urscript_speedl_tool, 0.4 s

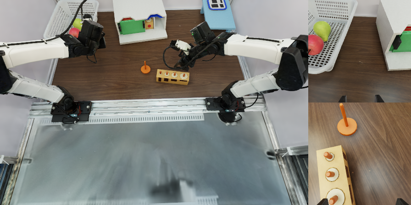R 124 634 500, -59 78 21, 35 1 94, 74. L -296 575 600, -15 51 85, 99 2 16, 30. Camera 746, 0 92 39, 100 0 0

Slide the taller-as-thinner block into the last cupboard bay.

speedl(in_tool([-0.041, -0.038, -0.009, 0.11, 0.06, -0.14]), a=5) # right
rq_move(42) # right
speedl(in_tool([0.000, 0.000, 0.000, 0.00, 0.00, 0.00]), a=5) # left
rq_move(168) # left
